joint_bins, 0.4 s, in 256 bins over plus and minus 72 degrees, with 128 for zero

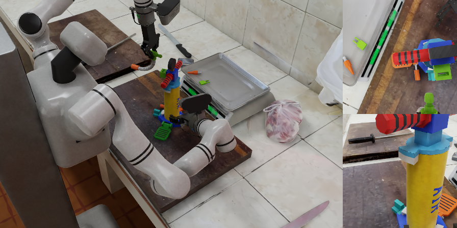R joints 17 94 -91 -80 -79 -75 104, 347 -84 129, 18 85 -50, 98 -20 0, 61. L joints -106 -66 132 73 75 105 -182, 343 83 302, 16 6 -99, -90 -41 -17, 20. Camera -221 -833 1010, 42 60 -68, 82 -58 0

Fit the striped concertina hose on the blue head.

128 128 128 128 128 128 128 255 133 124 129 127 125 125 123 21
